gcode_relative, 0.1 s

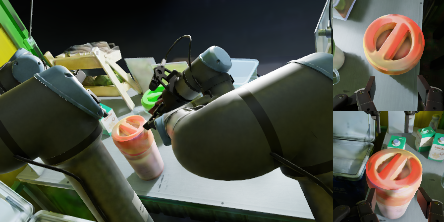R 512 338 237, -17 81 -56, 98 20 0, 61. L 477 497 248, 10 -47 -87, -98 -21 0, 60. Camera -100 -229 866, 62 50 -60, 39 -86 -32

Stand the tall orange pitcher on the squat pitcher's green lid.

T1 G91 G1 X0.1 Y0.2 Z-3.5 A0.0 B0.0 C0.0 S60.2
T2 G91 G1 X0.0 Y-0.1 Z-4.8 A0.0 B0.0 C0.0 S60.2
